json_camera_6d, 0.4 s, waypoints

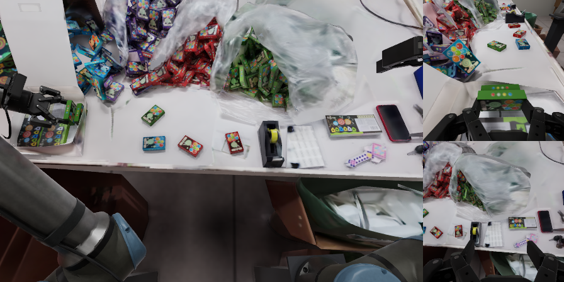R 351 -136 433, -3 -1 100, 100 -3 3, 88. L -499 -99 826, 80 21 57, 7 90 -44, 73. Camera 747, 2 -46 -89
{"right": {"position": [0.351, -0.136, 0.433], "rotation": [-0.025, -1.000, -0.009, 0.999, -0.025, 0.029], "gripper": 0.088}, "left": {"position": [-0.499, -0.099, 0.826], "rotation": [0.600, -0.392, -0.698, 0.075, 0.896, -0.439], "gripper": 0.073}}

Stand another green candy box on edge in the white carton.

{"right": {"position": [0.351, -0.136, 0.433], "rotation": [-0.025, -1.000, -0.009, 0.999, -0.025, 0.029], "gripper": 0.088}, "left": {"position": [-0.490, -0.091, 0.843], "rotation": [0.597, -0.393, -0.699, 0.075, 0.895, -0.439], "gripper": 0.073}}
